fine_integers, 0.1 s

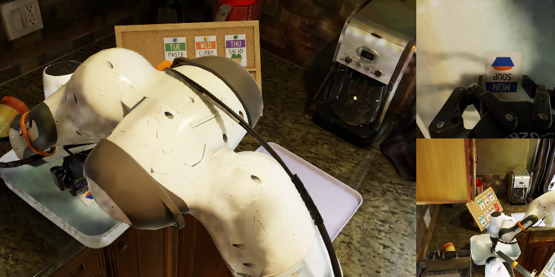R 434 404 21, 0 -1 -100, -68 73 0, 66. Camera -255 192 837, 73 -8 -68, -4 -100 8
43359,40397,2085,11510,-29181,63,6628

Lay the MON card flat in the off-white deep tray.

43545,40051,5210,11447,-29205,62,7476
